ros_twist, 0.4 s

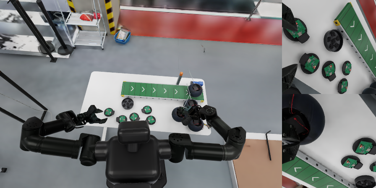R 384 -372 134, 45 39 -80, 60 53 60, 5. L 347 244 143, 41 -58 -71, -82 -58 0, 72. Camera -147 -27 1395, 48 -2 -88, -2 -100 1

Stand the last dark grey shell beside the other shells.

right_twist: {linear: {x: 0.005, y: -0.020, z: -0.038}, angular: {x: -0.11, y: 0.38, z: 0.00}}
right_gripper: {position: 0.000}
left_twist: {linear: {x: 0.000, y: 0.000, z: 0.000}, angular: {x: 0.00, y: 0.00, z: 0.00}}
left_gripper: {position: 0.072}
